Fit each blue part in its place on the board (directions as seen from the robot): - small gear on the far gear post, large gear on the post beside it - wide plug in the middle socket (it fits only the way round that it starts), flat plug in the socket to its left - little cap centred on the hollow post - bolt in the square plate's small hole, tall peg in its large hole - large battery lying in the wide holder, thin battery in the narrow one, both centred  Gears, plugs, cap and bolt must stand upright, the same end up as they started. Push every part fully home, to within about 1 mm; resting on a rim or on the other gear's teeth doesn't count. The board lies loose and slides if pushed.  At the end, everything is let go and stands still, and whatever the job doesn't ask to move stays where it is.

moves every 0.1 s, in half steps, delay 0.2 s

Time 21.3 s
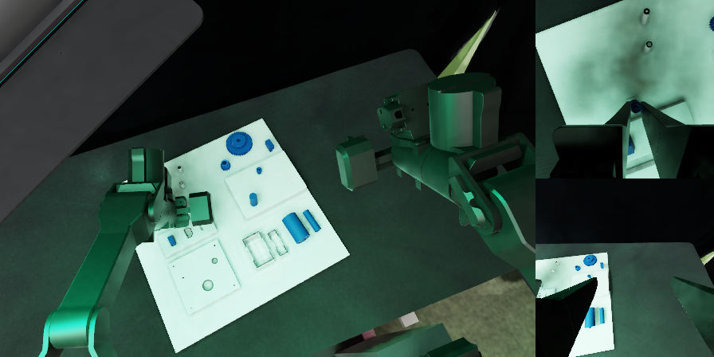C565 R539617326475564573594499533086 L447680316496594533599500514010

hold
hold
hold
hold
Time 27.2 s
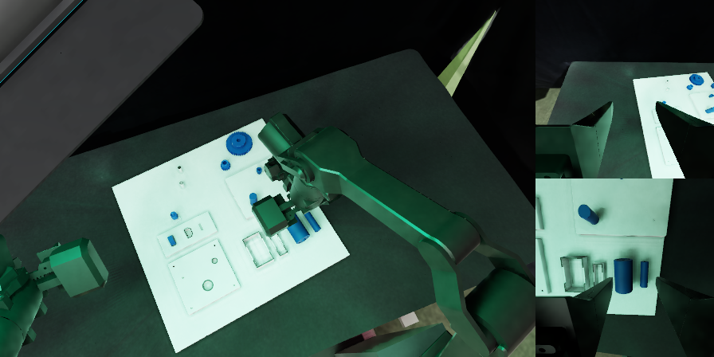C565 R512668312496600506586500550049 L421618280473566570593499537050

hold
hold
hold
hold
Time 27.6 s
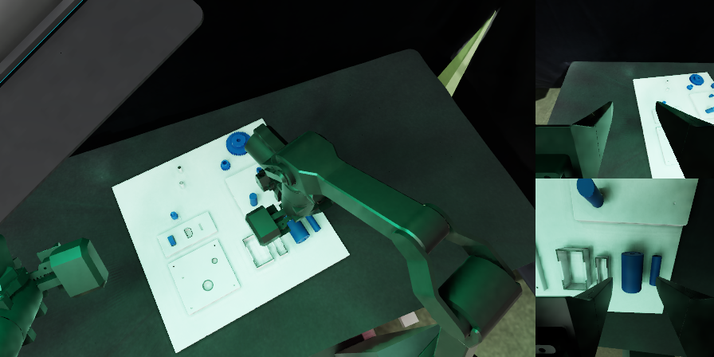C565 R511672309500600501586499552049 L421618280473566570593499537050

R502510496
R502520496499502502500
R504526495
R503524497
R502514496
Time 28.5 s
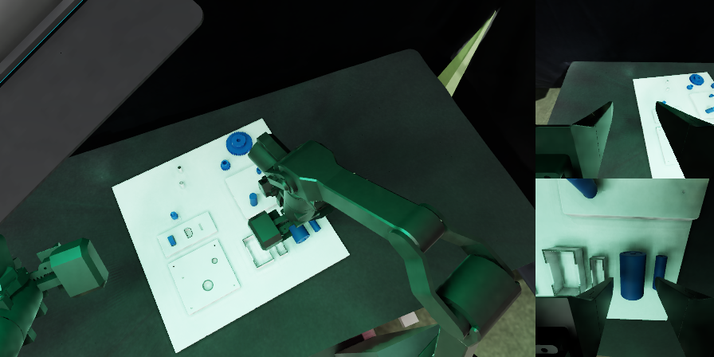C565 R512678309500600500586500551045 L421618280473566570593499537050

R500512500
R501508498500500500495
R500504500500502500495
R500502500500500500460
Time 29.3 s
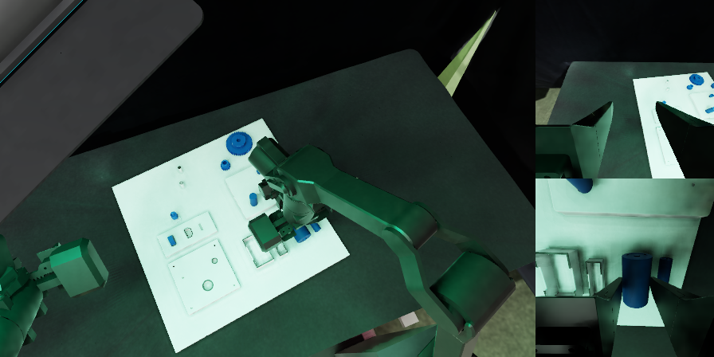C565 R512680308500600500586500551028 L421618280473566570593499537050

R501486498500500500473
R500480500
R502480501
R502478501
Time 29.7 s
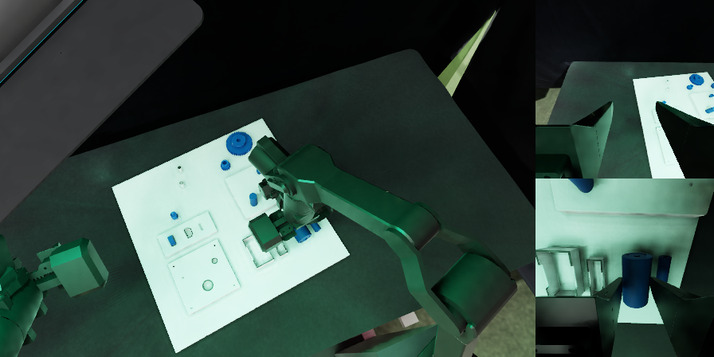C565 R512679308500600499586500551027 L421618280473566570593499537050

R500476500
R500484500
R499494502
hold
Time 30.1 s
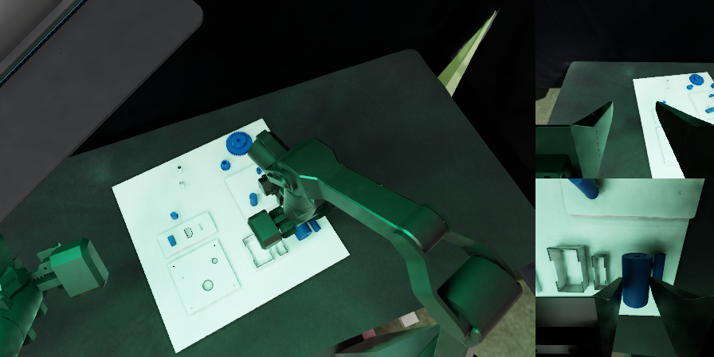C565 R512674308500600500586500551027 L421618280473566570593499537050

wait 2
R473496491
R417492460500504500490
R375488431500508500490
R392492432497508501490
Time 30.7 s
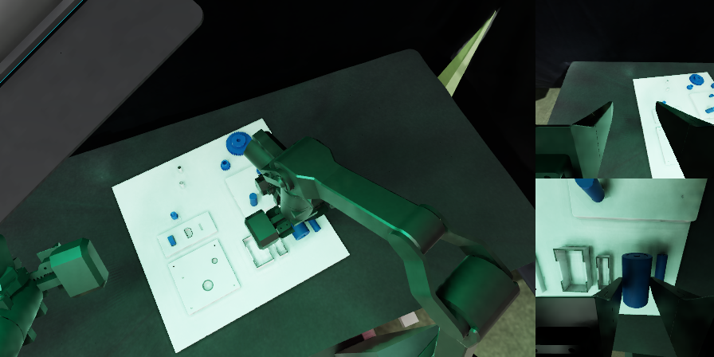C565 R508674307500600500586500551027 L421618280473566570593499537050

R450496465
R492500494
hold
hold
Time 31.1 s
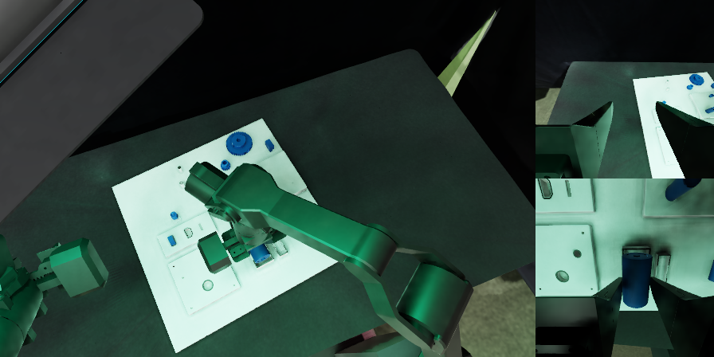C565 R491673297500600499588500547027 L421618280473566570593499537050

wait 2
R500504500
R500506500
R500508500
R498508499
R500510500
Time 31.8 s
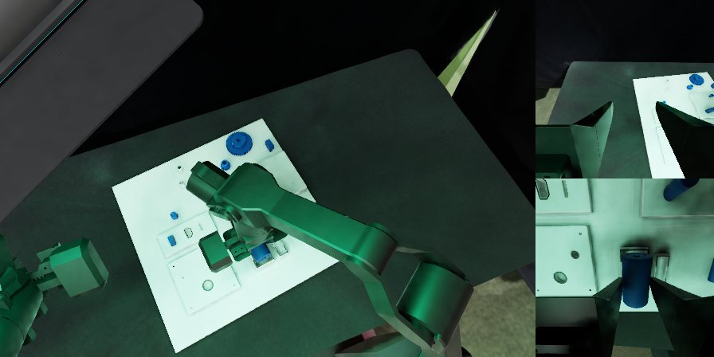C565 R491674297500600499588500547027 L421618280473566570593499537050

R500508500
R500508500
R500510500
R500506500
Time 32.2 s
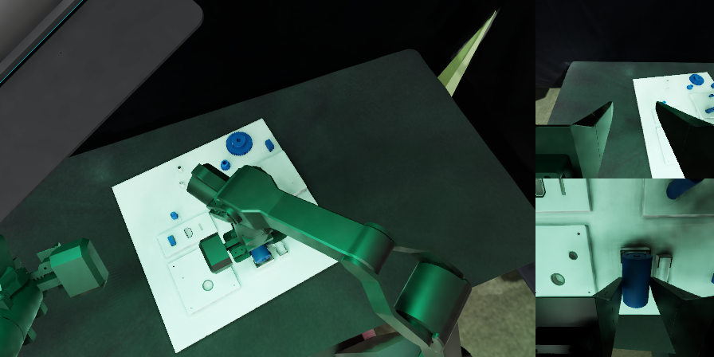C565 R491675297500600499588500547027 L421618280473566570593499537050

hold
hold
hold
R500504500
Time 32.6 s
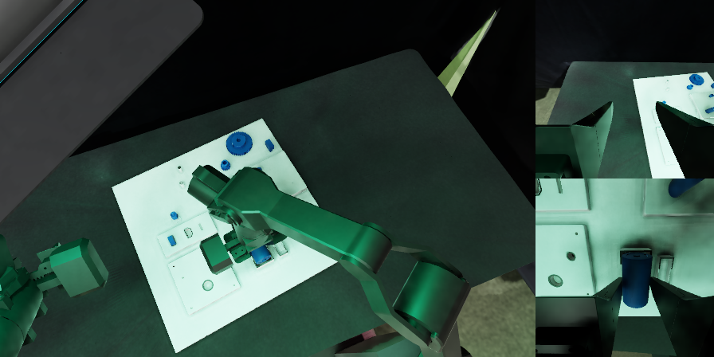C565 R491676297500600499588500547027 L421618280473566570593499537050

R498506499
R500510500
R500510500
R500510500
R500510500
R500510500
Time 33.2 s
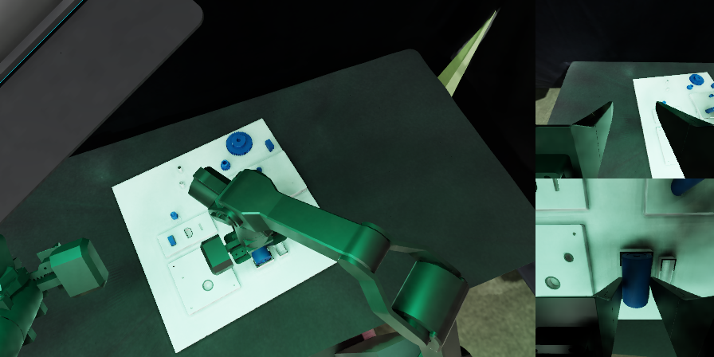C565 R491678297500600499588500547027 L421618280473566570593499537050

R500510500
R500508500
R500506500
hold
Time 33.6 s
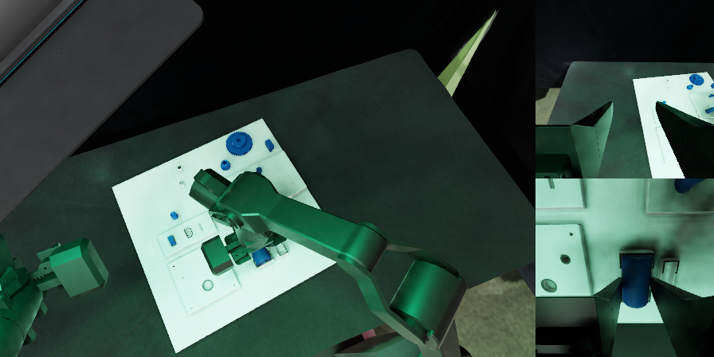C565 R491680297500600499588500547027 L421618280473566570593499537050

hold
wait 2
R500498500503500499514
hold
R500498500500500500515
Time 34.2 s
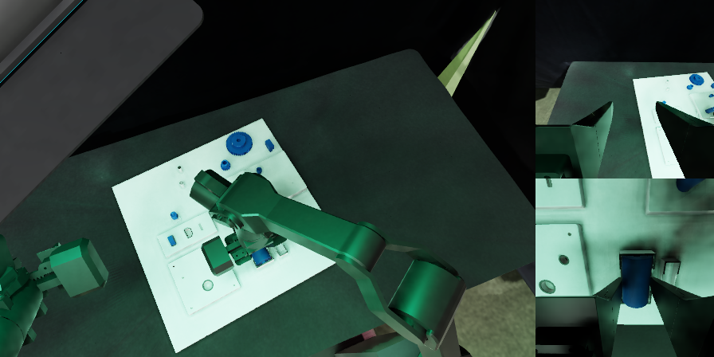C565 R491680297500600499588500547028 L421618280473566570593499537050

hold
hold
hold
hold
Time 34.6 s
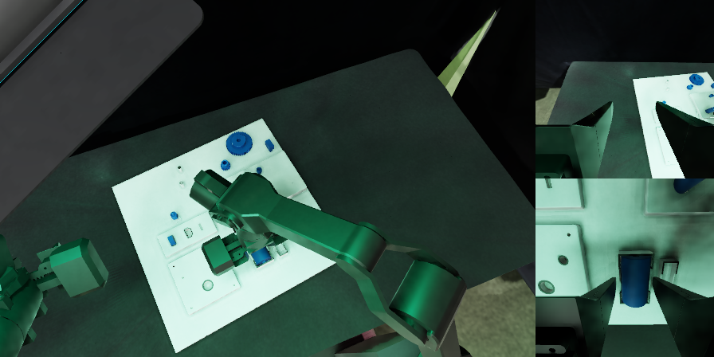C565 R491680297501600500588500547042 L421618280473566570593499537050

R500492500
R500486500
R501478498
R501472498
R500478500
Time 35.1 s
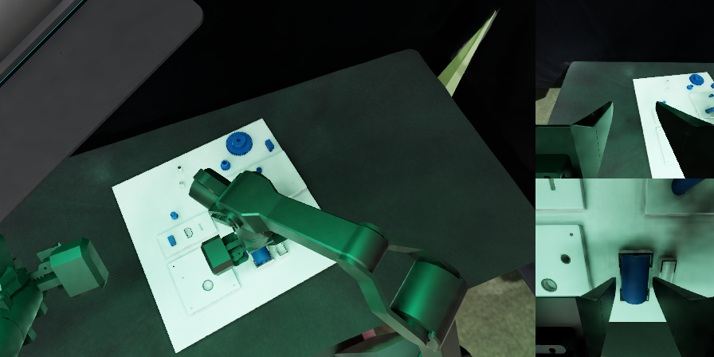C565 R491678297501600500588500547042 L421618280473566570593499537050

R500480500
R501478498
R500484500
R499496502
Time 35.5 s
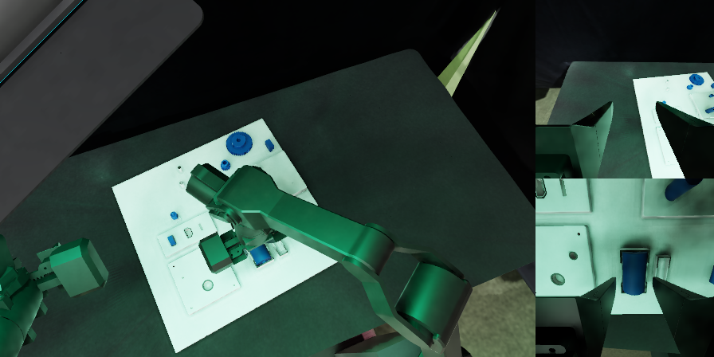C565 R491674297501600500588500547042 L421618280473566570593499537050

hold
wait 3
R516502513
R555512543500498500500
R603522570501496498500
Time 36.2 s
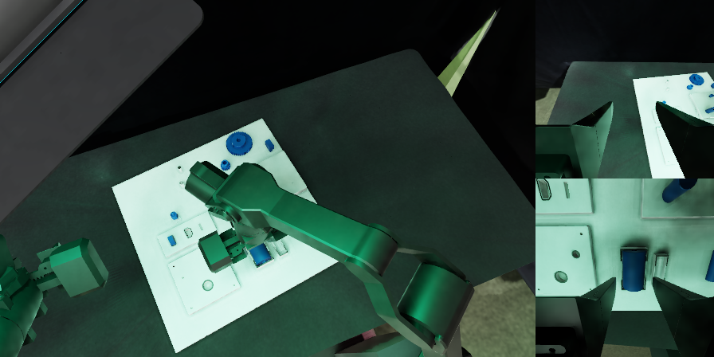C565 R492673298501600500588500547042 L421618280473566570593499537050

R632526579501494498500
R628524562501494498500
R590518534
R538508512
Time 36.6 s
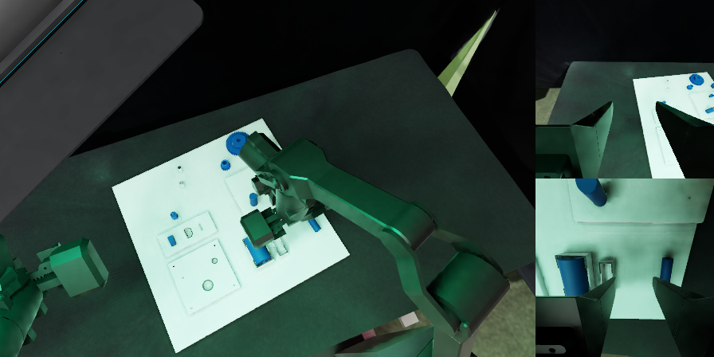C565 R515677311501600499587500550042 L421618280473566570593499537050

R506500502
hold
hold
hold
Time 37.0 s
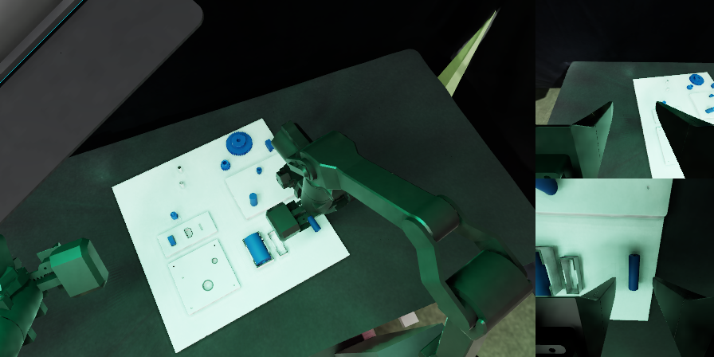C565 R520678313500600499586500551042 L421618280473566570593499537050

hold
R502506501502500501485
R501512503502500501485
R500514500500502500495
R500512500500502500505
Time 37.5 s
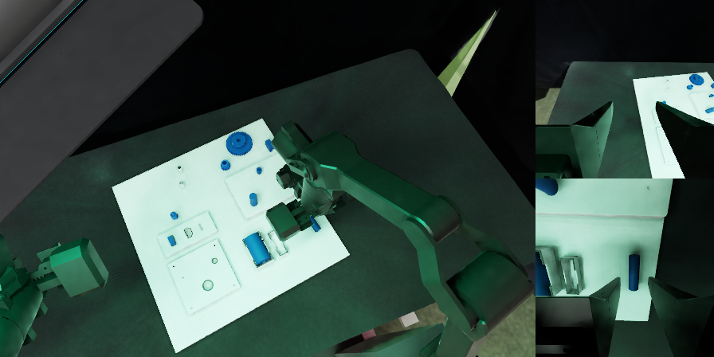C565 R520679313500600500586500551022 L421618280473566570593499537050

R502510501
R502510501
R500508500
R501510498
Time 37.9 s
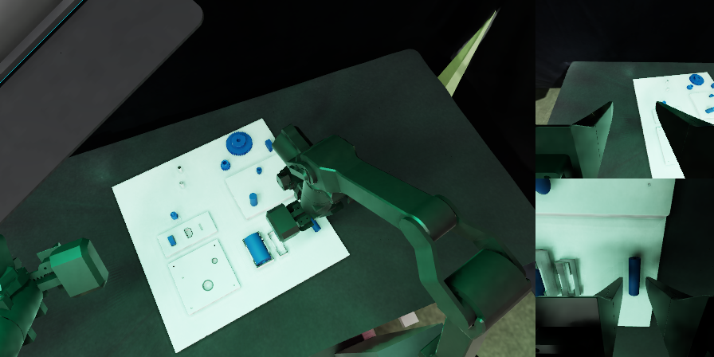C565 R520680313500600500587500550026 L421618280473566570593499537050

R501510498
R501512498
R501508498501500498496
hold
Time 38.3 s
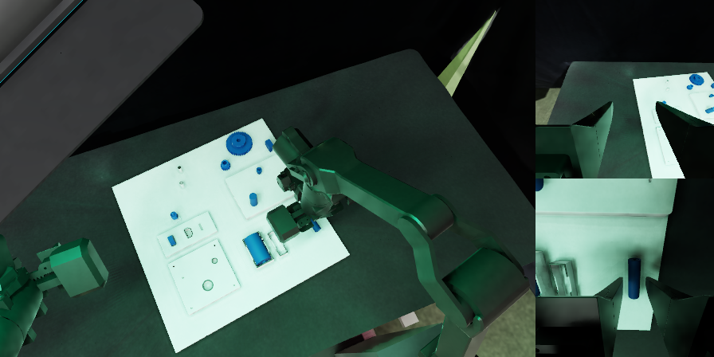C565 R520682313500600500587500550026 L421618280473566570593499537050

R500502500500500500474
R500502500500500500480
R498500499500500500489
R501502498498500499489
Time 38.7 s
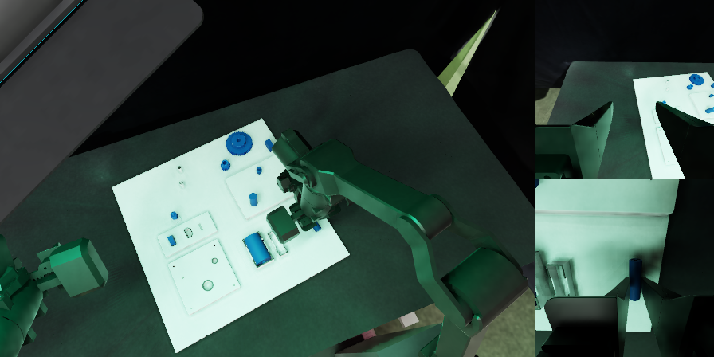C565 R520683313500600501587499550011 L421618280473566570593499537050

R500490500500500500489
R500480500
R500484500
R500494500
hold
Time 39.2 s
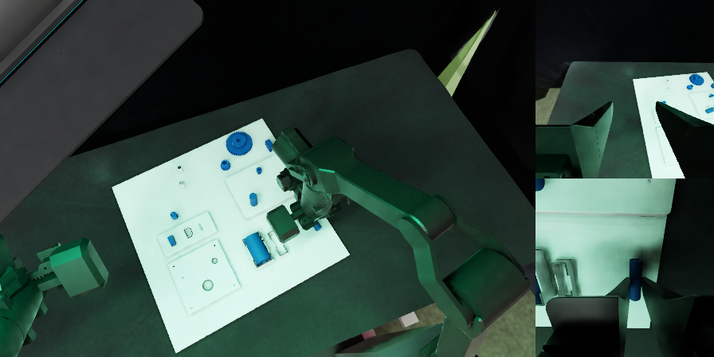C565 R520681313501600501587499550010 L421618280473566570593499537050

hold
R474492489
R423476456497504501490
R385464424497506501490
R404468430498506499490
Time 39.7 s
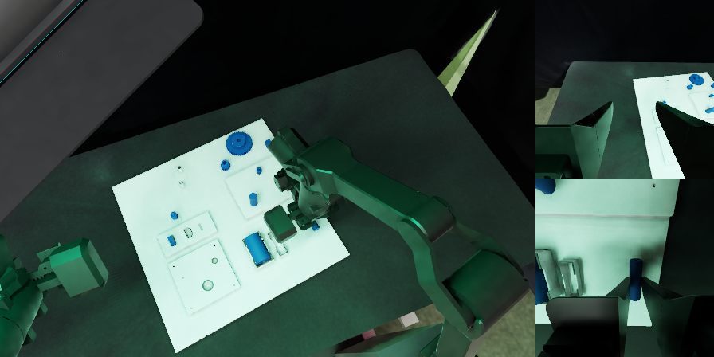C565 R516679311501600501587499550010 L421618280473566570593499537050

R456484466
R492498492
hold
hold
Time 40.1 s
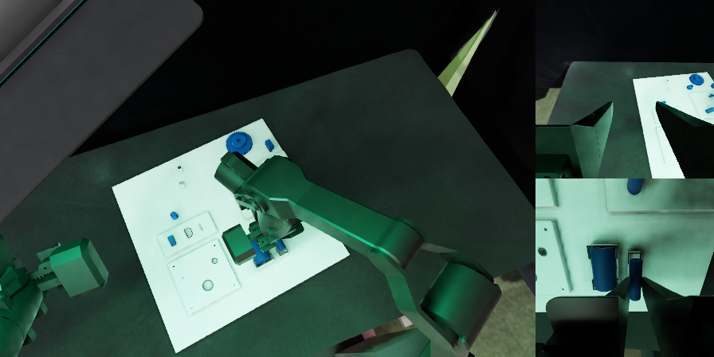C565 R501675301501600500588499547010 L421618280473566570593499537050

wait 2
R500506500
R498510499
R498510499
R500506500
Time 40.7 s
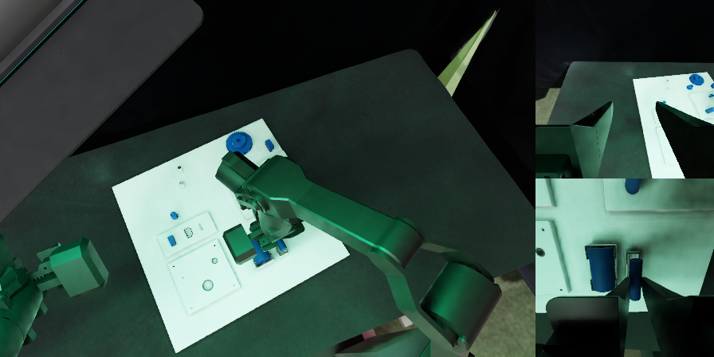C565 R501675301501600500588499547010 L421618280473566570593499537050

R499506502
R500510500
R500510500
R500510500
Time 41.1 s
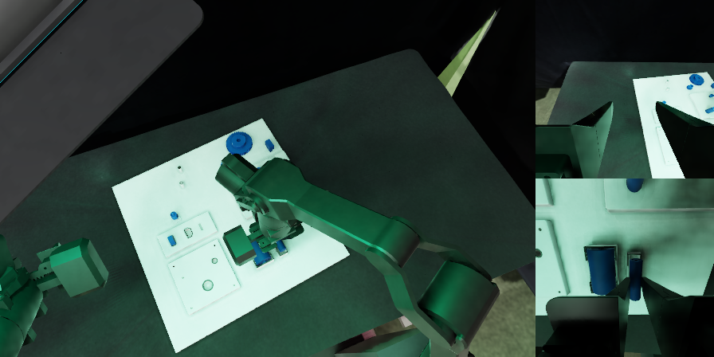C565 R501677301501600500588499547010 L421618280473566570593499537050

R500510500
R500508500
R498508499
R500508500
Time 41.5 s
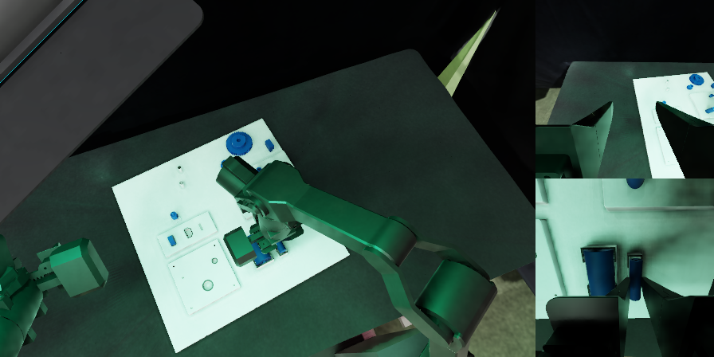C565 R501679301501600500588499547010 L421618280473566570593499537050

R500510500
R500510500
R500506500
hold
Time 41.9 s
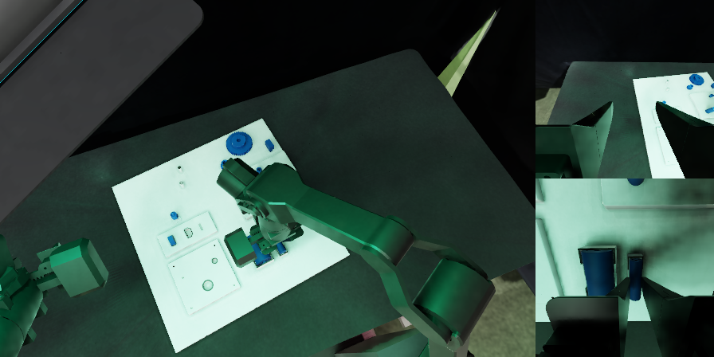C565 R501680301501600500588499547010 L421618280473566570593499537050

hold
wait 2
R501504498
R498508499
R500510500
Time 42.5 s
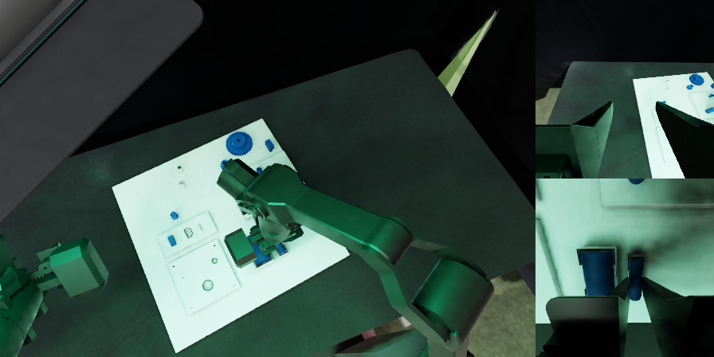C565 R501681301501600500588499547010 L421618280473566570593499537050

R500510500
R500506500
hold
hold
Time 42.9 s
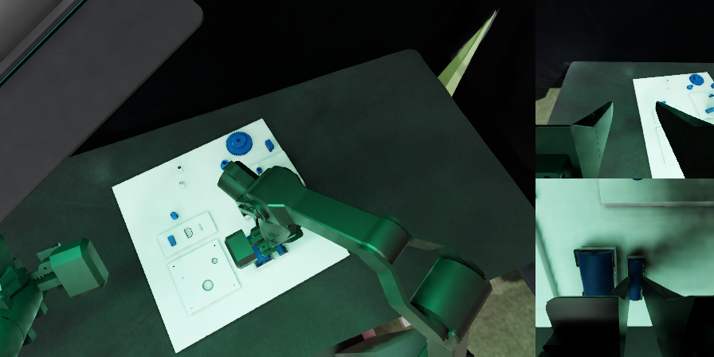C565 R501682301501600500588499547010 L421618280473566570593499537050

hold
R500498500500498500514
R500496500
R499496502502500501513
hold
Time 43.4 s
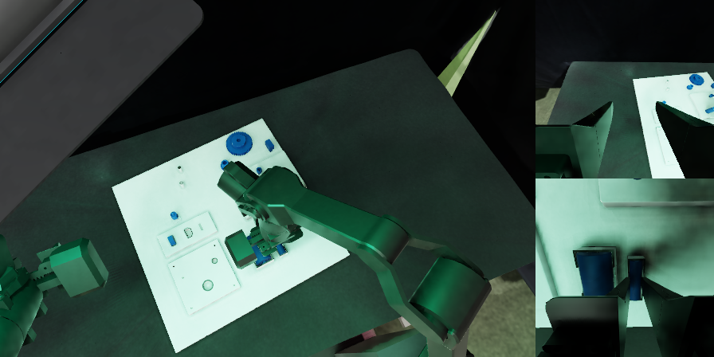C565 R501682301502600500588499547019 L421618280473566570593499537050

hold
hold
hold
R500492500
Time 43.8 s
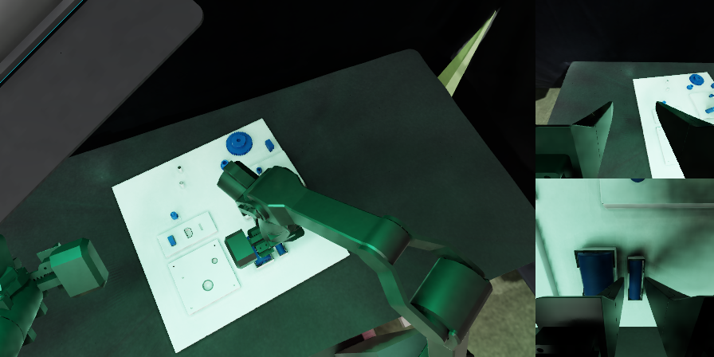C565 R501682301501600500588499547023 L421618280473566570593499537050

R501486498
R500478500
R500472500
R499478502
R500480500499500502507
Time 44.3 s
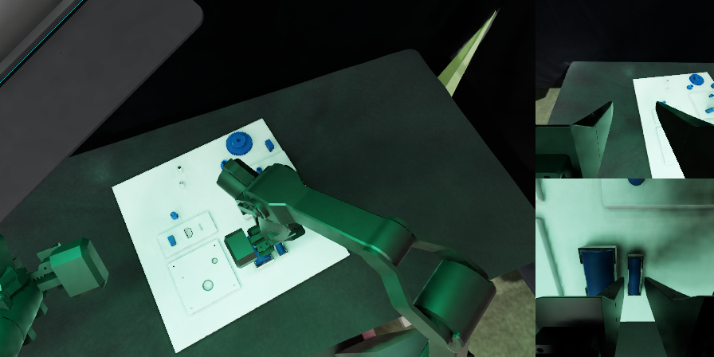C565 R501679301501600500588499547023 L421618280473566570593499537050

R502478501500500500507
R500484500
R500494500
hold
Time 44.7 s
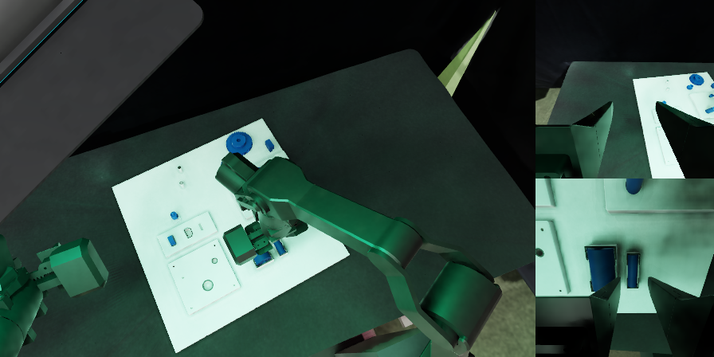C565 R501675301501600500588499547031 L421618280473566570593499537050

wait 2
R491498520503498503500
R475488572515492515500
R462474634530486526500
R464460670541482526500
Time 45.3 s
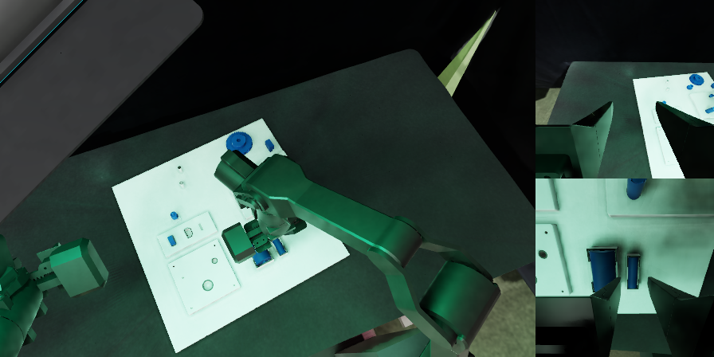C565 R500674304499600502588500548030 L421618280473566570593499537050

R476456662541484520500
R489466611529490513500
R498484549513496506500
R500498511
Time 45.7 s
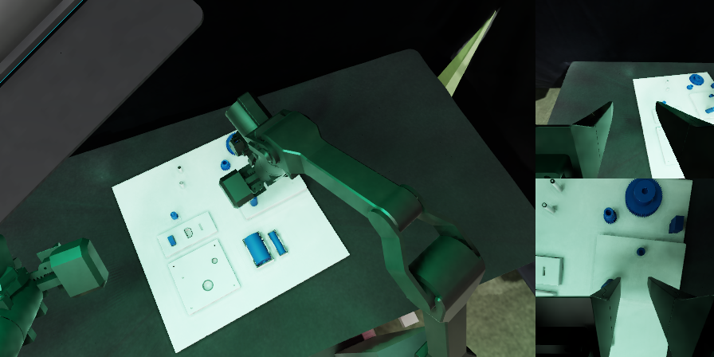C565 R495668334482595525582500558030 L421618280473566570593499537050

hold
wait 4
R497510503
R495520507
R494526508
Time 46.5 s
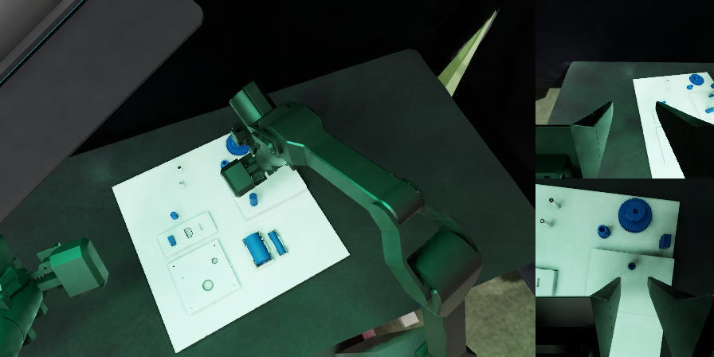C565 R494668338481594528581500558030 L421618280473566570593499537050

R496526509
R493524510
R493526510
R497516507
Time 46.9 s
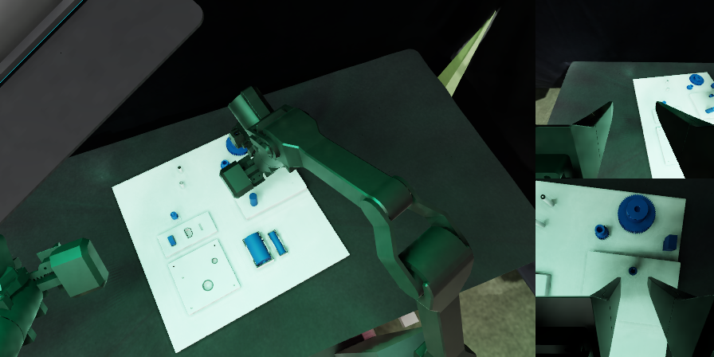C565 R493673339481594528581500558030 L421618280473566570593499537050

R498516506500500500494
R496518505500500500494
R497514503
R497512503
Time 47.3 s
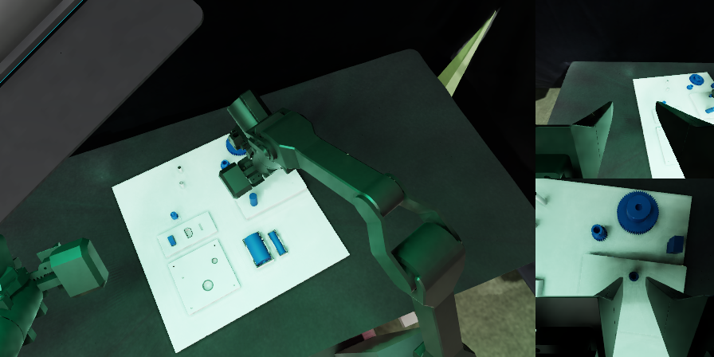C565 R492676340480594528581500558024 L421618280473566570593499537050

R498512504
R498512504
R498510504
R499506502500500500495
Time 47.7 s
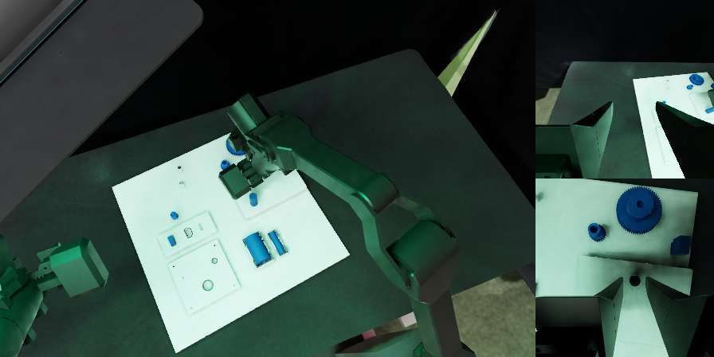C565 R492679341481594528581500558025 L421618280473566570593499537050

R501502503500500500495
R502500501500500500479
R500500500500500500481
R500500500500500500490
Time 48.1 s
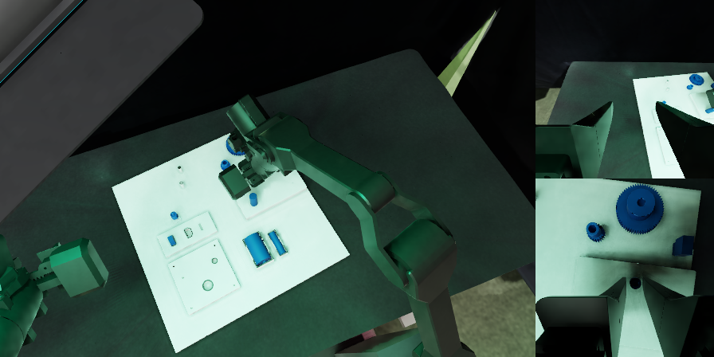C565 R492680341480594528581500558014 L421618280473566570593499537050

R500500500500500500491
R500494500500500500491
R500486500
R500478500
R500472500
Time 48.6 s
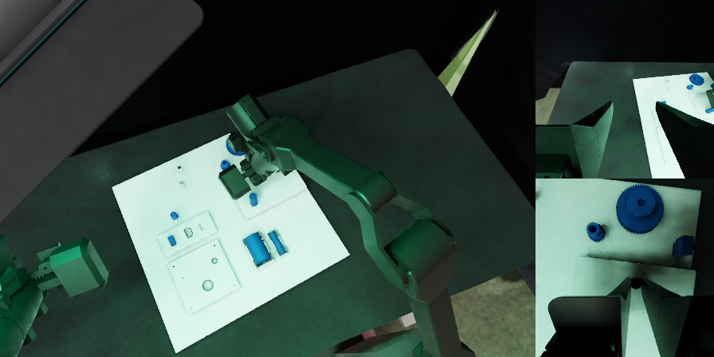C565 R492679341480594528581500558009 L421618280473566570593499537050

R501472498
R500472500
R500484500
R502496501
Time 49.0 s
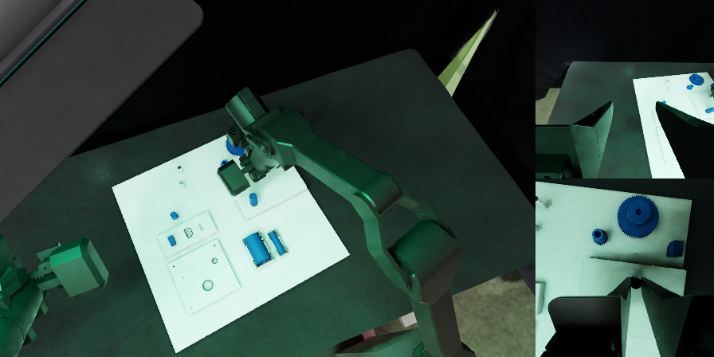C565 R492674341480594528581500558009 L421618280473566570593499537050

hold
hold
R485500480500496500491
R447502427500484500491
R410508361500470500491
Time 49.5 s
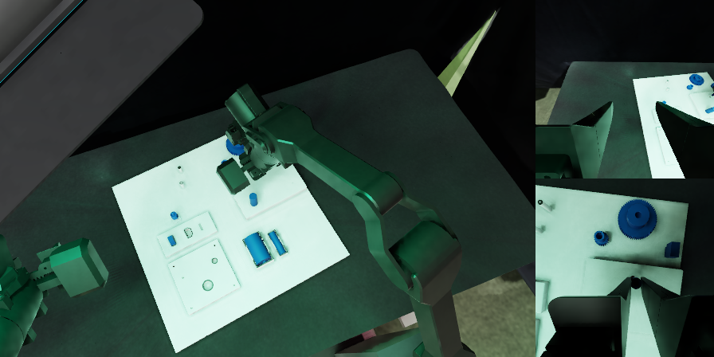C565 R491673341480594528581500558009 L421618280473566570593499537050

R398510312499462502491
R415514298500462500491
R442512321500466500491
R472510383500478500491
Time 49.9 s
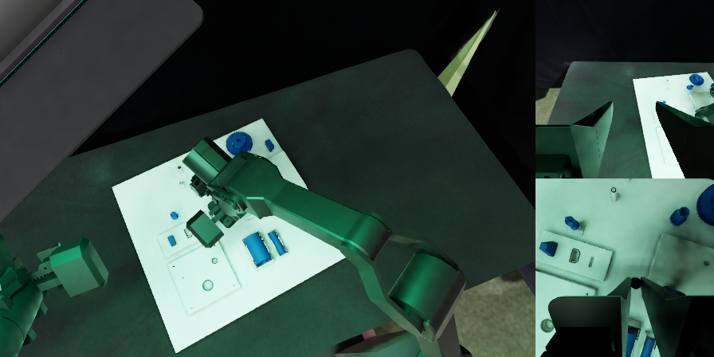C565 R475674312474594523567500574009 L421618280473566570593499537050

R494504454500490500491
R501500494
hold
hold
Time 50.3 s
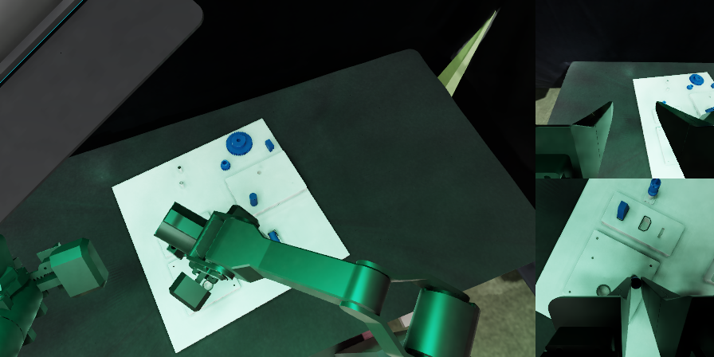C565 R469675292472594519557500582009 L421618280473566570593499537050

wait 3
R500502500
R501506498
R501506498
R501508498
R501508498
